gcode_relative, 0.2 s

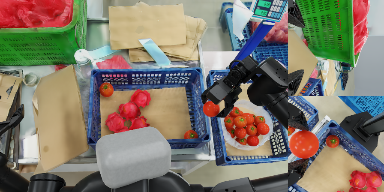R 342 -302 453, -19 20 -96, 76 64 -2, 64. L 377 455 509, 90 -34 -26, -35 -94 1, 92. Camera 12 -26 1397, 38 -1 -92, -2 -100 1

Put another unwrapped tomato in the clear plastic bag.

T1 G91 G1 X0.7 Y-25.0 Z-15.1 A-0.8 B-1.1 C-0.5 S60.8
